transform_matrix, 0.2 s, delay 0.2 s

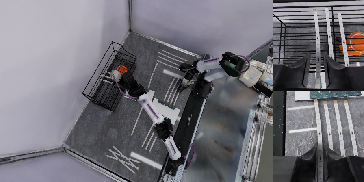R 134 -182 25, 8 89 -45, 100 -9 0, 8. L 576 23 183, 85 -1 -52, -2 -100 0, 27. Camera 305 291 1142, 12 -28 -95, -91 -42 1
right matrix: 0.045 0.996 0.079 0.134 0.448 -0.090 0.889 -0.182 0.893 -0.005 -0.450 0.025; gripper: 0.008
left matrix: 0.519 -0.017 0.855 0.576 -0.011 -1.000 -0.013 0.023 0.855 -0.003 -0.519 0.183; gripper: 0.027

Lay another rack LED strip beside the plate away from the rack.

right matrix: 0.045 0.996 0.079 0.134 0.447 -0.090 0.890 -0.182 0.893 -0.005 -0.449 0.025; gripper: 0.000
left matrix: 0.525 -0.017 0.851 0.576 -0.015 -1.000 -0.011 0.022 0.851 -0.007 -0.526 0.179; gripper: 0.029
